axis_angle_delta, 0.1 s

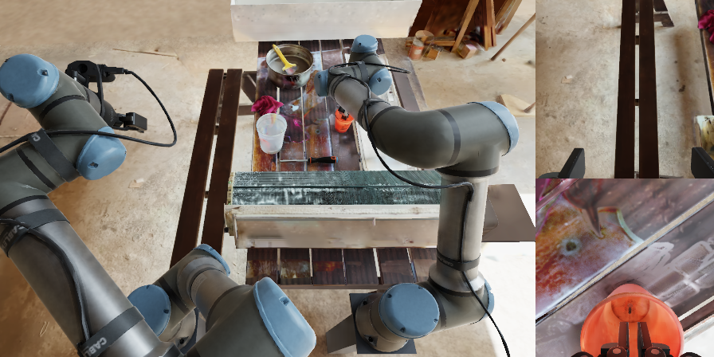R 729 -287 77, -1 0 -100, 80 -60 -1, 10. L 378 364 416, 48 -1 -88, -1 -100 0, 87. Camera -122 24 997, 52 0 -85, -1 -100 0

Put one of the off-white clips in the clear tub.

right position: 0.0 -4.5 3.8; rotation: -0.04 -0.08 1.00 5.8; gripper: 2.1
